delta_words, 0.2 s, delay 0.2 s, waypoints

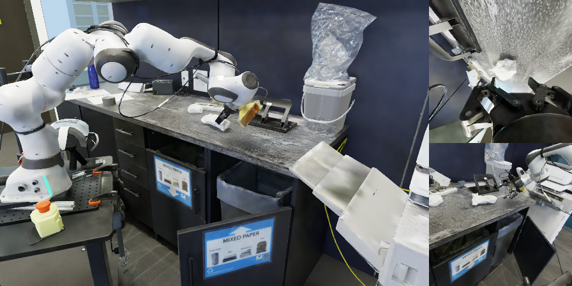R 47 400 1275, -23 62 75, -63 49 -60, 88. Camera 493, 0 39 92, 100 0 0

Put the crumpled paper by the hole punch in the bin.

R right 4 up 3 tipaway 0 close 1
